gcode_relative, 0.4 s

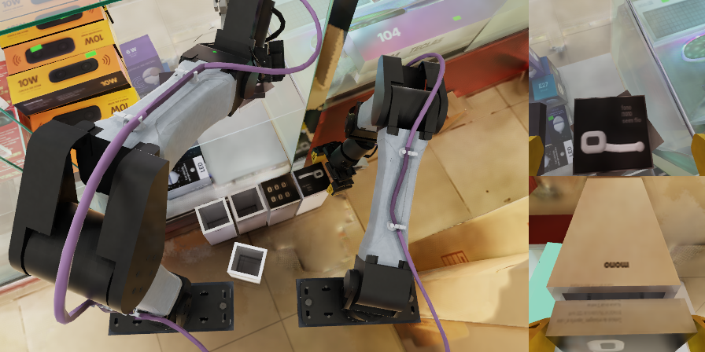R 324 -178 222, -13 34 -93, -94 -35 0, 77. L 423 29 602, 69 -3 -72, 1 -100 6, 93. Camera 2 16 1156, 33 -3 -94, -4 -100 2

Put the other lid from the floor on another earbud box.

T1 G91 G1 X0.2 Y0.8 Z0.0 A0.2 B0.4 C0.4 S62.3
T2 G91 G1 X-0.2 Y0.1 Z-0.3 A0.0 B0.0 C0.0 S93.0
